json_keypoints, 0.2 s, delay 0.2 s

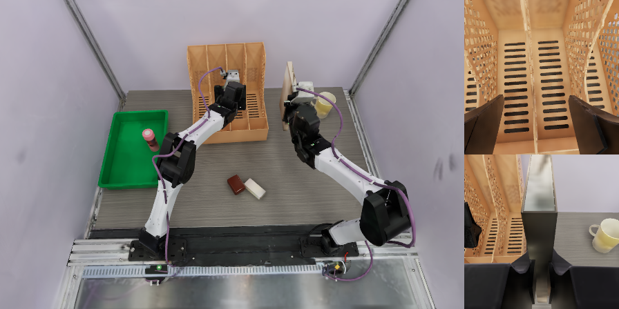R 439 -174 291, 100 0 -6, 0 -100 2, 10. L 584 35 144, 90 -2 -44, -2 -100 0, 74. Camera -168 37 972, 50 0 -86, -2 -100 -1
{"right": {"points": [318.7, -173.2, 297.9, 438.6, -158.6, 290.5, 438.5, -188.7, 291.0]}, "left": {"points": [476.5, 37.7, 196.3, 583.5, -11.4, 144.0, 585.2, 82.3, 143.6]}}

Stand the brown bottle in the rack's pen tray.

{"right": {"points": [318.7, -173.2, 298.0, 438.5, -163.6, 290.8, 438.5, -183.6, 291.1]}, "left": {"points": [419.3, 37.1, 230.3, 512.4, -18.5, 160.5, 514.5, 75.5, 152.3]}}
